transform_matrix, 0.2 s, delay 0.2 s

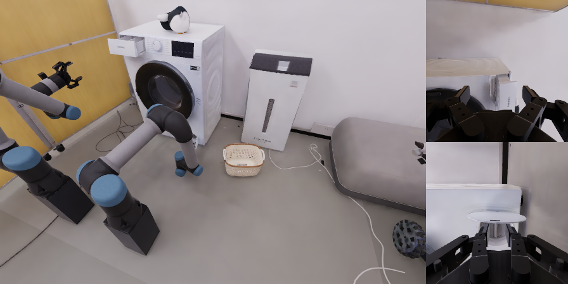R 734 -247 84, 100 9 0, 0 0 -100, 28. L 519 375 710, 99 -8 14, -14 1 99, 85. Camera -239 -771 1142, 69 25 -68, 34 -94 0
right matrix: 0.092 -0.003 0.996 0.734 -0.996 -0.002 0.092 -0.247 0.002 -1.000 -0.003 0.084; gripper: 0.028
left matrix: 0.084 -0.139 0.987 0.519 0.996 0.013 -0.083 0.375 -0.001 0.990 0.140 0.710; gripper: 0.085

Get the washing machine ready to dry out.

right matrix: 0.051 -0.003 0.999 0.757 -0.999 -0.003 0.051 -0.225 0.003 -1.000 -0.003 0.087
left matrix: 0.084 -0.140 0.987 0.519 0.996 0.013 -0.083 0.375 -0.001 0.990 0.140 0.710
